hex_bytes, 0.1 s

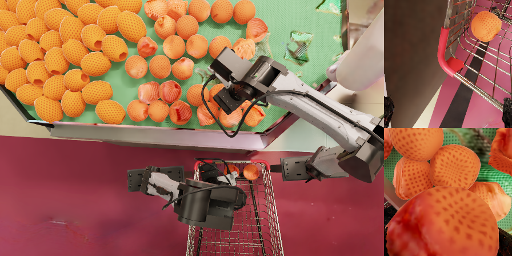R 28 738 221, -22 97 13, 74 8 67, 75. L -62 1047 -24, -20 92 33, 18 37 -91, 93. Camera 896, -12 98 17, 99 12 0

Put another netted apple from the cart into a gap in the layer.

9198348997CD82183144D81E8EF92D8018827FF006
